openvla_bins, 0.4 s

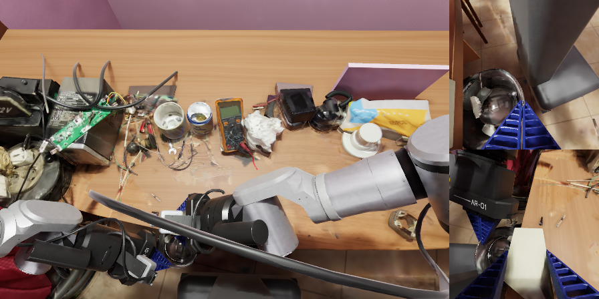R -112 178 650, -67 25 69, -3 -95 32, 56. L -143 289 678, 69 46 56, -41 88 -23, 4. Camera 703, -3 -32 -95

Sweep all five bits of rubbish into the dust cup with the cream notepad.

120 97 126 128 131 138 112 128 128 128 128 128 128 0
